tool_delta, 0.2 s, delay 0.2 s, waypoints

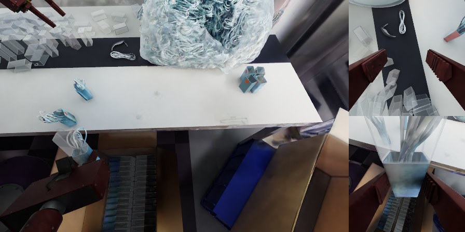R -257 417 55, -23 72 66, 94 -1 34, 41. L -456 329 568, 49 87 -9, -17 0 -99, 64. Camera 1169, 0 91 42, 100 0 0

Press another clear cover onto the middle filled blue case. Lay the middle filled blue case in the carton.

R388528483503470496459 L456422532517500472499
